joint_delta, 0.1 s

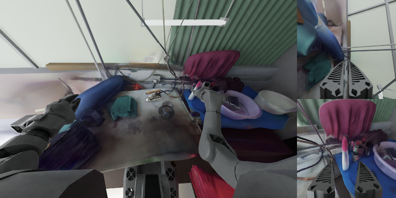R joints -40 0 20 -100 0 -55 -5, 677 -471 182, 75 -33 -57, -40 -91 -1, 102. L joints 119 -5 -35 -169 -117 -1 29, 363 412 426, 92 24 -30, 31 0 95, 17. Base. Head 0 47. Camera 57 25 754, 67 0 -74, 0 -100 0

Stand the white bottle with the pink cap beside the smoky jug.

R500499500520495530501499 L500500500500500500500501 B500500500
